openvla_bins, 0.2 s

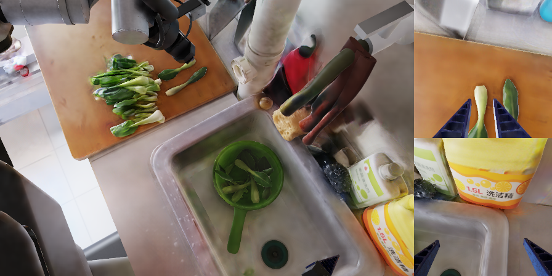R 273 261 546, 63 -27 73, 63 73 -28, 103. L -48 -226 816, 37 3 93, 62 74 -27, 29. Camera 854, 0 -34 -94

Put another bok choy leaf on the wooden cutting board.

128 128 128 128 128 128 255 128 129 128 128 128 128 72
